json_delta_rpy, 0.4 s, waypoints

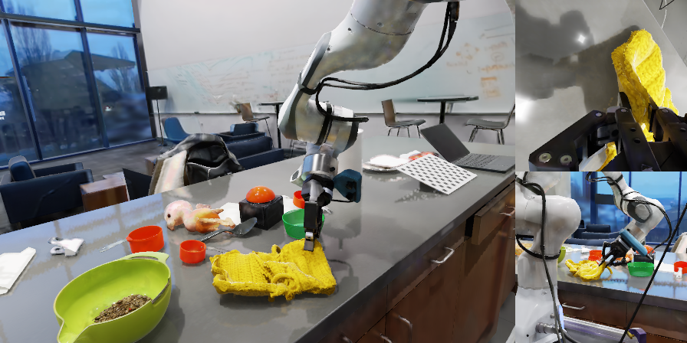R 431 4 55, -32 61 -73, -37 63 69, 18. Camera 25 483 404, 74 -62 -26, -65 -75 -6

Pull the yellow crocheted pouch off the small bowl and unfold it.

{"arm": {"position": {"x": -0.3, "y": 0.3, "z": 3.1}, "rotation": {"roll": -0.6, "pitch": 0.2, "yaw": -0.2}, "grip": 0.00}}
